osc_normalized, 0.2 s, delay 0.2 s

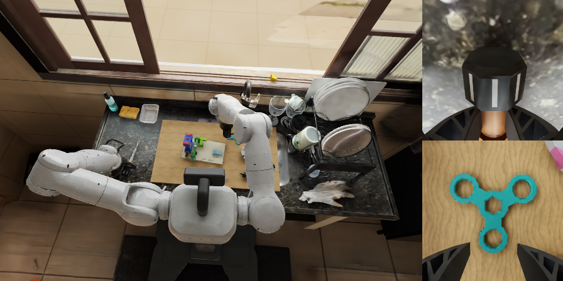R 485 -94 58, -2 -22 -97, -100 0 2, 42. L 267 427 22, 24 -3 -97, 14 99 1, 24. Camera -178 -25 1209, 47 2 -88, 6 -100 1

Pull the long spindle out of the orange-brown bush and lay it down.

[0.000, 0.000, 0.000, 0.000, 0.000, 0.000, 0.05, 0.030, -0.005, -0.002, 0.001, 0.000, 0.000, 1.00]
